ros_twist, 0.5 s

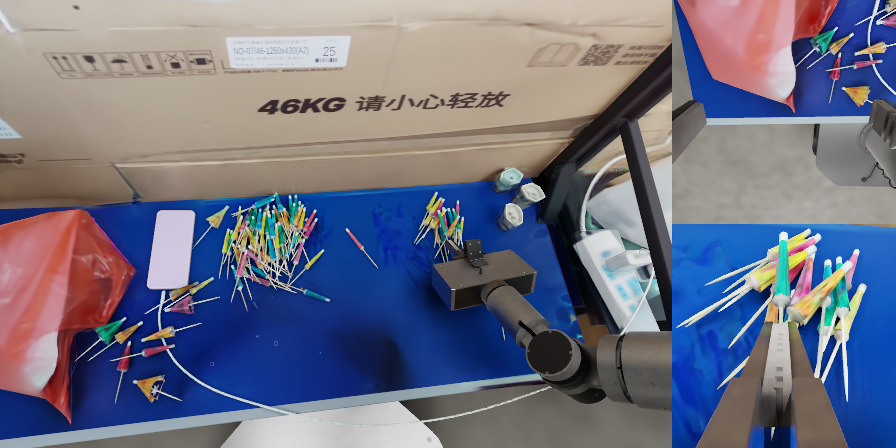R 525 -240 43, 75 10 -65, 14 -99 0, 0. L 386 447 280, 2 1 -100, 3 -100 0, 78. Camera 281 56 772, 38 -10 -92, -8 -99 8

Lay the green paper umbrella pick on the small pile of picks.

right_twist: {linear: {x: -0.002, y: 0.005, z: -0.005}, angular: {x: 0.00, y: 0.00, z: 0.00}}
right_gripper: {position: 0.000}
left_twist: {linear: {x: 0.000, y: 0.000, z: 0.000}, angular: {x: 0.00, y: 0.00, z: 0.00}}
left_gripper: {position: 0.078}
